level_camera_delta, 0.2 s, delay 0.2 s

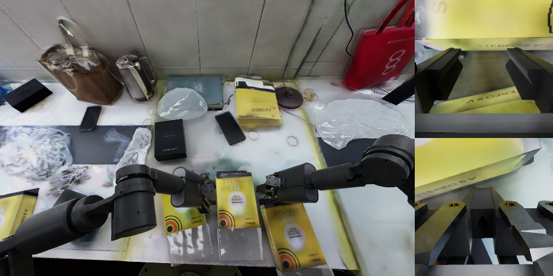R 176 591 117, -34 93 9, 27 1 96, 0. L -1 590 104, 41 91 7, 2 6 -100, 48. Camera 635, -2 87 49, 100 3 0

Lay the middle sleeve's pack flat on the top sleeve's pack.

R490503500500500500500 L506505501500500501501
